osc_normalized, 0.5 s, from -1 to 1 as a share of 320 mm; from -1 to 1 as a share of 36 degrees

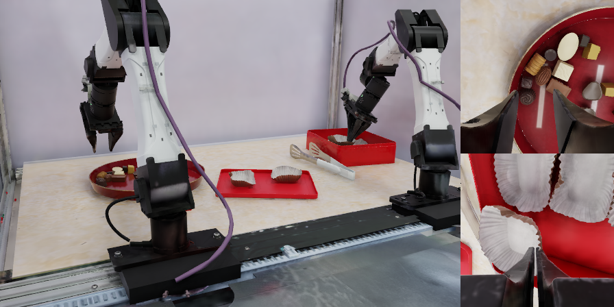R 396 -392 77, 35 35 -87, -14 -90 -42, 2. L 477 352 102, 62 6 -78, 9 -100 0, 37. Camera -646 478 367, 89 -39 -26, -40 -92 0

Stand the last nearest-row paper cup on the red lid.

[-0.118, 0.309, 0.057, 0.002, 0.004, 0.580, 0.98, 0.000, 0.000, 0.000, 0.000, 0.000, 0.000, 0.15]
